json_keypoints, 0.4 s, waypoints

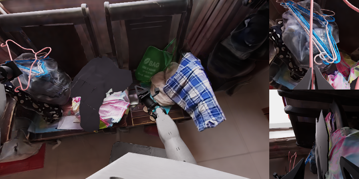R 493 105 319, 70 70 -12, -8 -9 -99, 54. L 410 711 514, 48 44 -76, 68 -73 1, 5. Base. Head 8 66. Camera 151 70 1084, 40 6 -91, 15 -99 0
{"right": {"points": [409.4, 20.9, 332.9, 496.5, 108.5, 355.2, 490.4, 102.2, 282.1]}, "left": {"points": [352.6, 658.7, 605.6, 418.5, 702.1, 514.3, 401.5, 720.3, 514.1]}, "base": [0.0, 0.0, 0.000], "head": [0.145, 1.150]}

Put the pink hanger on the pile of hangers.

{"right": {"points": [409.1, 21.2, 332.4, 496.5, 108.3, 355.0, 490.5, 102.4, 282.3]}, "left": {"points": [347.6, 723.4, 622.2, 410.6, 771.0, 531.3, 396.9, 785.7, 531.7]}, "base": [0.0, 0.0, 0.001], "head": [0.145, 1.141]}
